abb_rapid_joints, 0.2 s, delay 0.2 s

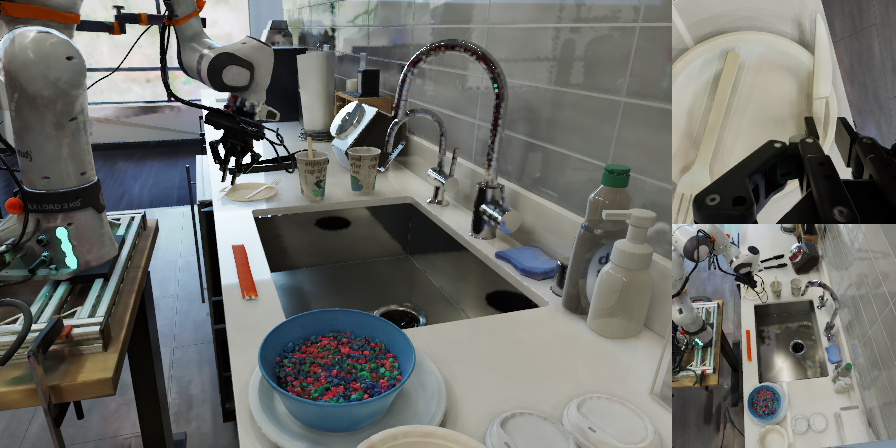R joints 25 15 20 -141 17 147 -41, 279 343 46, -27 8 -96, -90 34 28, 21. Camera 277 -892 403, 21 91 -37, 97 -22 0
MoveAbsJ [25.2,14.7,19.9,-141.3,16.9,147.1,-40.6], vmax, fine, tool0;
g_MoveTo 21.1;

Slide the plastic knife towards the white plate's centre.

MoveAbsJ [25.9,17.4,20.0,-142.1,16.2,151.8,-41.2], vmax, fine, tool0;
g_MoveTo 21.3;
